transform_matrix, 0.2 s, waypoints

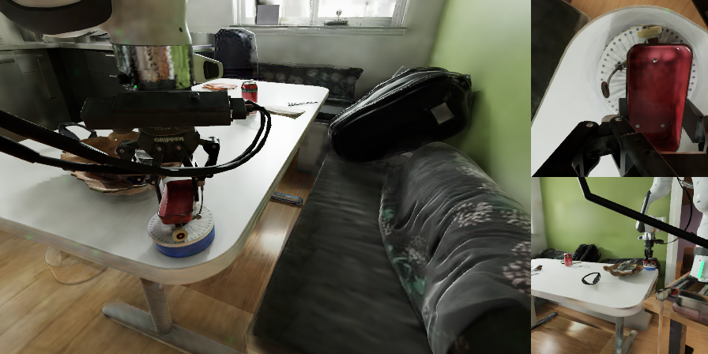R 437 -189 71, 0 1 -100, -78 62 0, 50. Camera 263 -514 307, 66 56 -50, 65 -76 3
matrix: -0.621 -0.784 0.003 0.437 -0.784 0.621 0.006 -0.189 -0.006 0.001 -1.000 0.071; gripper: 0.050

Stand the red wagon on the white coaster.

matrix: -0.621 -0.784 0.002 0.437 -0.784 0.621 0.005 -0.189 -0.005 0.002 -1.000 0.071; gripper: 0.064
